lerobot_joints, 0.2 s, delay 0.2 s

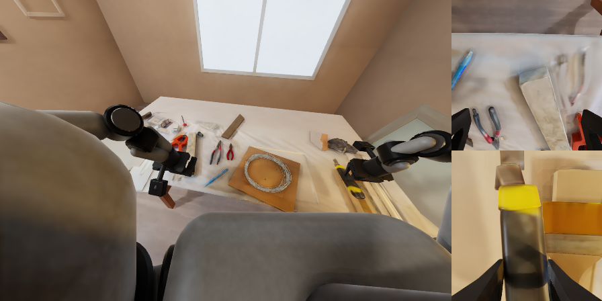R joints -55 100 -72 -113 101 39 13, 338 -431 77, 26 -5 -96, -16 -99 0, 34. L joints -69 90 -78 -134 -70 -46 -32, 339 224 112, 25 -6 -97, 20 98 -1, 89. Torso joints 699. Base. Camera 64 60 502, 70 0 -72, 1 -100 1
{"right_j1.pos": -54.9, "right_j2.pos": 99.8, "right_j3.pos": -71.5, "right_j4.pos": -112.6, "right_j5.pos": 100.7, "right_j6.pos": 39.1, "right_j7.pos": 13.1, "right_grip.pos": 38, "left_j1.pos": -69.5, "left_j2.pos": 90.4, "left_j3.pos": -77.9, "left_j4.pos": -133.9, "left_j5.pos": -70.1, "left_j6.pos": -45.8, "left_j7.pos": -32.4, "left_grip.pos": 99, "t1.pos": 699.1, "forward.pos": 0.0, "left.pos": 0.0, "turn_left.pos": 0.0}

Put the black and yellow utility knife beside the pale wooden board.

{"right_j1.pos": -62.0, "right_j2.pos": 94.0, "right_j3.pos": -84.9, "right_j4.pos": -114.0, "right_j5.pos": 102.4, "right_j6.pos": 32.4, "right_j7.pos": 19.0, "right_grip.pos": 0, "left_j1.pos": -69.5, "left_j2.pos": 90.4, "left_j3.pos": -77.9, "left_j4.pos": -133.9, "left_j5.pos": -70.1, "left_j6.pos": -45.8, "left_j7.pos": -32.4, "left_grip.pos": 100, "t1.pos": 699.1, "forward.pos": 0.0, "left.pos": 0.0, "turn_left.pos": 0.0}
